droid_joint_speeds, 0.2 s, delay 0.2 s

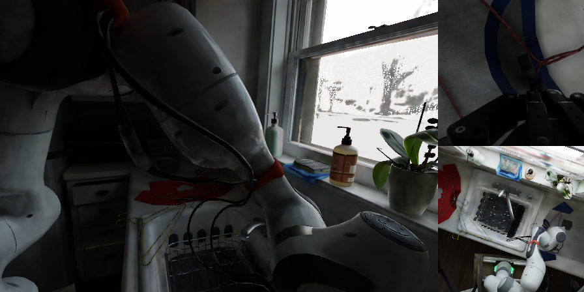R joints -34 20 -4 -125 7 141 -10, 432 -330 28, -1 8 -100, 54 84 6, 4. Camera 130 -426 517, 56 80 -22, 82 -57 3

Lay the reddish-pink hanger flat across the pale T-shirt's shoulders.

[0.01, -0.01, -0.01, -0.01, 0.01, 0.01, -0.01, 1.00]
